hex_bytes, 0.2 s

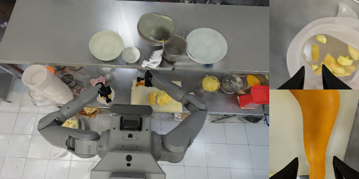R 140 1360 511, -2 100 -2, 5 2 100, 53. L -219 1336 405, 14 99 7, -91 16 -39, 26. Camera 1409, 1 95 32, 100 -1 0

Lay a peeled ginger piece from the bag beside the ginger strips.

7B47D96688128007F5655800800860800800800B26
